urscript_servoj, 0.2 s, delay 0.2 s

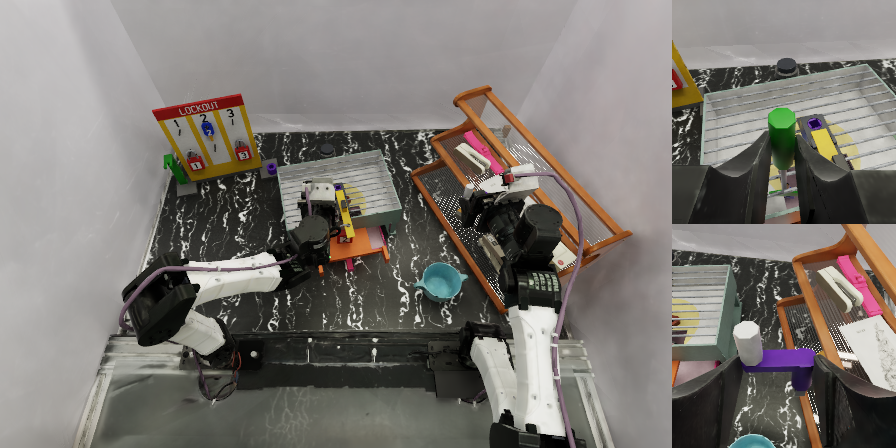R joints -6 36 46 -20 -17 -2, 269 -286 303, 97 18 -16, 18 -98 -1, 57. L joints -57 83 45 39 -56 2, 327 57 242, 100 -2 0, -2 -100 -2, 18. Camera -192 2 962, 51 2 -86, 1 -100 -2
servoj([-0.1123, 0.6245, 0.8053, -0.3448, -0.2888, -0.0277]) # right
rq_move(97) # right
servoj([-0.9984, 1.4517, 0.7817, 0.6729, -0.9818, 0.0302]) # left
rq_move(205) # left

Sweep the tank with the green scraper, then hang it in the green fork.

rq_move(210) # right
servoj([-1.0438, 1.5663, 0.8926, 0.7144, -1.2678, 0.0429]) # left
rq_move(255) # left
